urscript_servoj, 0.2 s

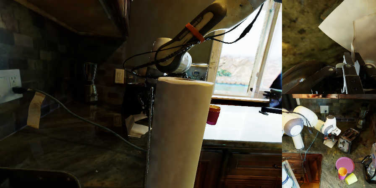R joints -6 19 18 -119 -6 148 39, 615 133 82, 15 9 -99, 41 90 14, 9. Camera 124 558 302, 77 -61 -20, -61 -79 8
servoj([-0.1078, 0.3345, 0.3144, -2.0784, -0.0964, 2.5786, 0.6848])
rq_move(230)

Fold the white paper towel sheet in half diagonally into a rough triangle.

servoj([-0.0831, 0.3340, 0.2802, -2.1076, -0.1755, 2.6114, 0.7116])
rq_move(255)
